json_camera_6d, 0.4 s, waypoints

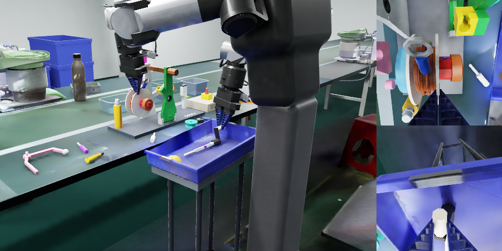R 126 5 1350, -16 94 30, 61 34 -72, 17. L -191 -126 1325, 14 87 48, 75 22 -62, 4. Camera 473, 1 -94 -33
{"right": {"position": [0.126, 0.005, 1.350], "rotation": [0.777, -0.070, 0.625, 0.609, 0.335, -0.719], "gripper": 0.017}, "left": {"position": [-0.191, -0.126, 1.325], "rotation": [0.647, -0.442, 0.621, 0.750, 0.222, -0.623], "gripper": 0.004}}

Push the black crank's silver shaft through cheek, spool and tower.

{"right": {"position": [0.116, 0.007, 1.368], "rotation": [0.778, -0.072, 0.624, 0.609, 0.332, -0.721], "gripper": 0.000}, "left": {"position": [-0.191, -0.126, 1.325], "rotation": [0.647, -0.443, 0.621, 0.750, 0.221, -0.623], "gripper": 0.000}}
